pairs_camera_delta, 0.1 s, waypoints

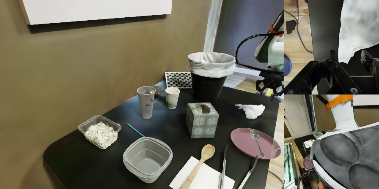R 708 19 915, 2 89 45, -74 -29 61, 50. Camera 552, -3 -88 -47

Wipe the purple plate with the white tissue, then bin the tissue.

position x=+13 y=+24 z=+24 rotation rx=+1.0 ry=-0.3 rz=-0.8 grip=-11
